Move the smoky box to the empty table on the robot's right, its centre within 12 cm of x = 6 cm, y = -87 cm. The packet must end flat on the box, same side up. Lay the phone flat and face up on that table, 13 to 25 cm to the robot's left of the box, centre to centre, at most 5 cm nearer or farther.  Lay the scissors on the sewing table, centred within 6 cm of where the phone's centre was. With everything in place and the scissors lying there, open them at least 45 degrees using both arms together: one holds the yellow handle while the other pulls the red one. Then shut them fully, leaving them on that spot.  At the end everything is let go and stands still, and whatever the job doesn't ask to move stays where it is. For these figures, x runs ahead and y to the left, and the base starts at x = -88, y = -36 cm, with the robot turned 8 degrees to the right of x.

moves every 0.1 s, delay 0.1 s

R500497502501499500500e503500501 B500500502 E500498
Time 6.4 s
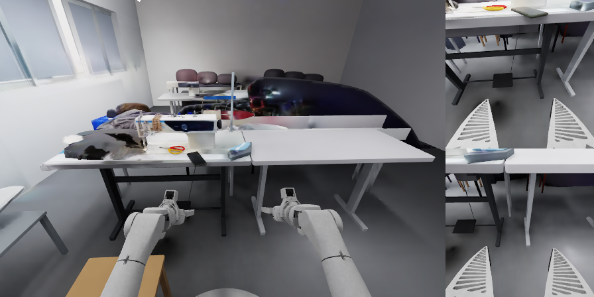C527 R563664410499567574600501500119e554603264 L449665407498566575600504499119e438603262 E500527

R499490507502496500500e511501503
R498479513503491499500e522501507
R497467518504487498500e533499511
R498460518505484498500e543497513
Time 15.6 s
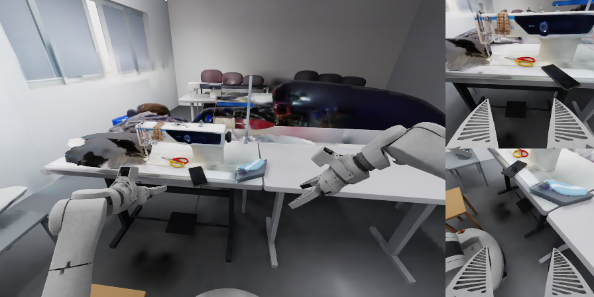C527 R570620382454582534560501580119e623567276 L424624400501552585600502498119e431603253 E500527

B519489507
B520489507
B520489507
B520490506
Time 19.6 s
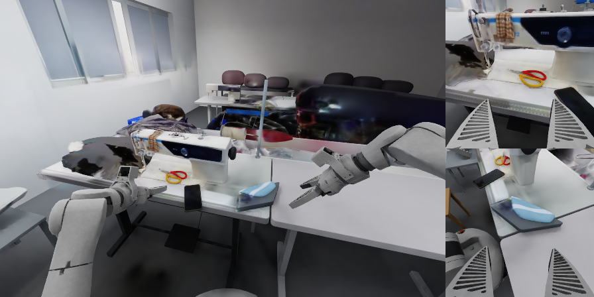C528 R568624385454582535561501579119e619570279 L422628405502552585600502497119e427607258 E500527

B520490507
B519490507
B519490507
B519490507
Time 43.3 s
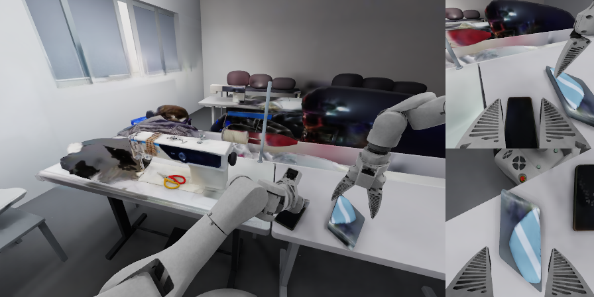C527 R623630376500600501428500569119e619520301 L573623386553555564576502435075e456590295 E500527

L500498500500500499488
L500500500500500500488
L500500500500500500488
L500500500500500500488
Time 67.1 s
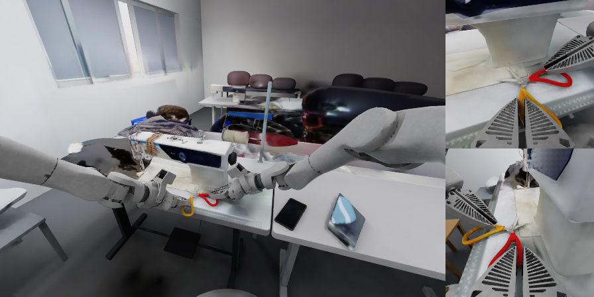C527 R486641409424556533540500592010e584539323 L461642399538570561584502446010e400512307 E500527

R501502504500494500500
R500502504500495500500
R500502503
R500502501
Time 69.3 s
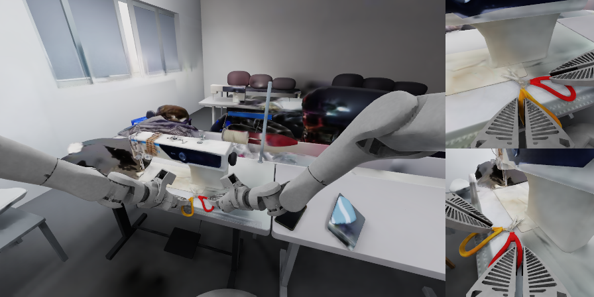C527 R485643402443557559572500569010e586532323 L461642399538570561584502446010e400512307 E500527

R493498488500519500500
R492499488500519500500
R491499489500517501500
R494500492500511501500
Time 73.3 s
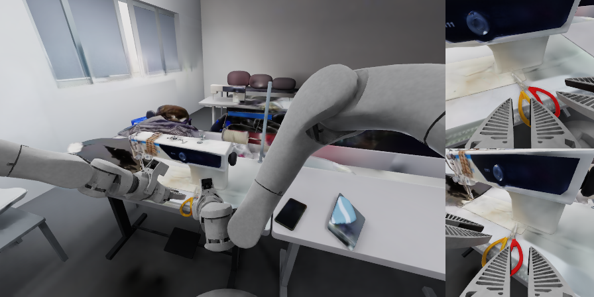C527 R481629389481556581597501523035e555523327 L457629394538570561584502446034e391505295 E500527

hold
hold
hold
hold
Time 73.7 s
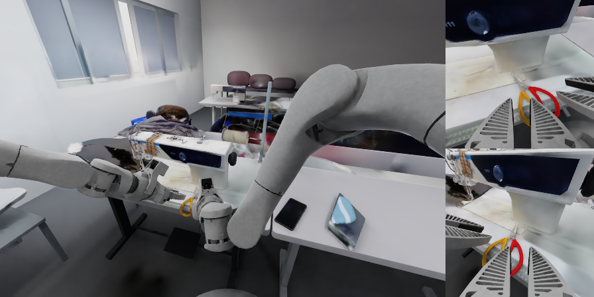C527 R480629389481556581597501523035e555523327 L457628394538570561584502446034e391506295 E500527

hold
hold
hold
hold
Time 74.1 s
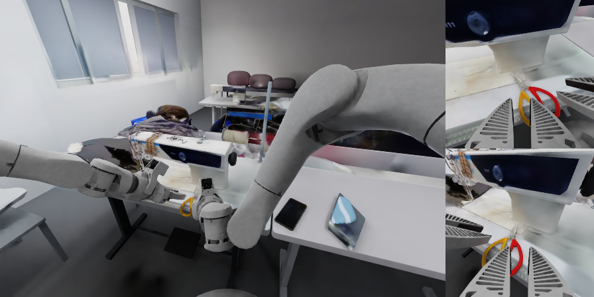C527 R481629389481556581597501522035e555523327 L457628394538570561584502446034e391506295 E500527

hold
hold
hold
hold
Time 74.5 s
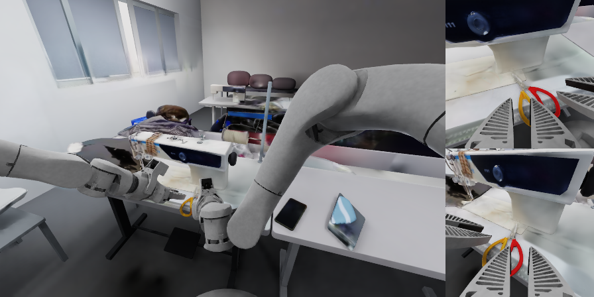C527 R481629389481556581597501522035e555523327 L457628394538570561584502446034e391506295 E500527

done
